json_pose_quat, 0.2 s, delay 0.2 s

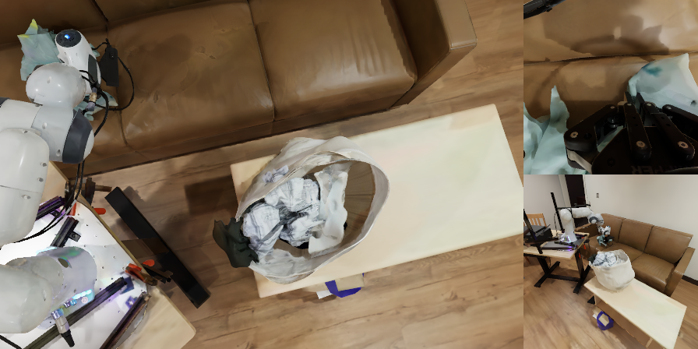R 353 519 -258, -18 3 -98, -57 -82 8, 9. Camera 445 -265 1080, 10 11 -99, 73 -68 0
{"arm": {"position": [0.353, 0.519, -0.258], "rotation": [0.012, 0.949, -0.303, -0.091], "gripper": 0.009}}

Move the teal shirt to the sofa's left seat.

{"arm": {"position": [0.309, 0.519, -0.257], "rotation": [0.011, 0.962, -0.261, -0.078], "gripper": 0.000}}
